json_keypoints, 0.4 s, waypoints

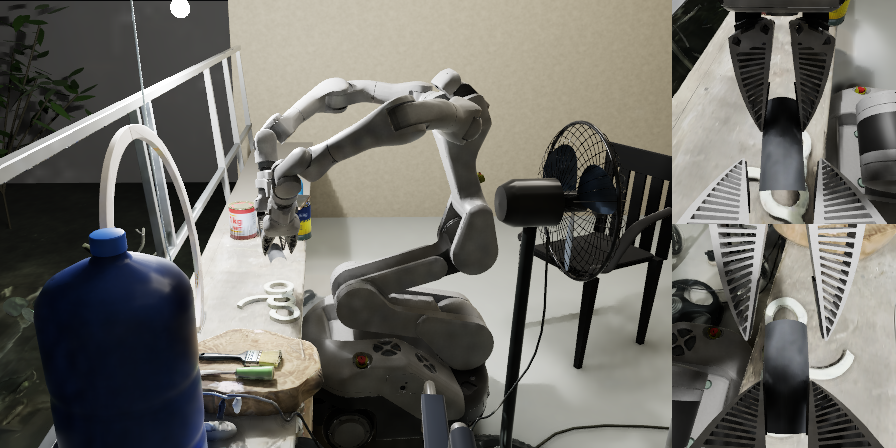R 552 78 162, -5 42 -91, 99 13 0, 42. L 543 146 178, 8 -55 -83, -99 -13 0, 68. Camera 558 1842 877, -11 -93 -34, -99 11 0
{"right": {"points": [558.9, 28.2, 270.6, 521.9, 74.1, 161.6, 582.9, 82.3, 161.7]}, "left": {"points": [533.8, 212.5, 277.6, 499.2, 140.1, 178.1, 586.8, 152.0, 178.2]}}

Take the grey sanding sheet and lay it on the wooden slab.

{"right": {"points": [558.9, 28.2, 270.6, 523.9, 74.3, 161.6, 580.9, 81.9, 161.7]}, "left": {"points": [535.4, 196.4, 256.3, 500.0, 123.4, 157.0, 589.3, 135.6, 157.2]}}
